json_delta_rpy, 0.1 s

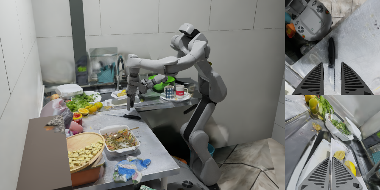R 371 -333 42, 81 -32 -49, 7 -77 63, 4. L 472 37 88, 10 -10 -99, 67 75 -1, 54. Camera 986 1682 810, -33 -88 -34, -94 35 0

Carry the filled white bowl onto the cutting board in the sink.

{"right": {"position": {"x": 0.4, "y": -0.1, "z": 0.4}, "grip": 0.00}, "left": {"grip": 0.46}}
